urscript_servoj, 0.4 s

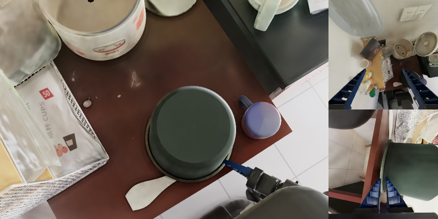R joints -6 -33 100 -52 100 74 -25, 162 -164 22, 84 42 -35, 31 16 94, 12. L joints 24 163 39 -55 -30 -72 -94, 530 214 687, 55 -10 -83, -16 -99 1, 101. Camera 208 13 1126, 15 -10 -98, -53 -85 0
servoj([-0.0975, -0.5783, 1.7509, -0.9129, 1.7499, 1.2974, -0.4316]) # right
rq_move(225) # right
servoj([0.4152, 2.8520, 0.6890, -0.9607, -0.5271, -1.2570, -1.6379]) # left
rq_move(0) # left

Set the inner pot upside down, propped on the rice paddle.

servoj([-0.0657, -0.5819, 1.7616, -0.8854, 1.7675, 1.3370, -0.4136]) # right
rq_move(228) # right
